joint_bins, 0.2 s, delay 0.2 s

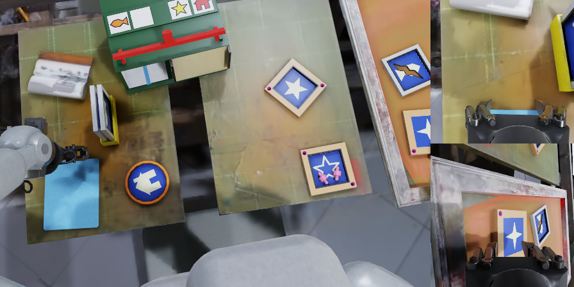R joints 9 -46 -82 106 -12 28 1, 245 -604 55, 77 4 -63, 63 -7 77, 45. L joints -76 -51 147 -109 -140 24 -13, 428 329 8, 21 -3 -98, -12 -99 1, 77. Camera 112 5 1153, 24 -4 -97, -18 -98 0

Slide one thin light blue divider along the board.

128 128 128 128 128 128 128 131 122 132 135 119 128 124 124 218
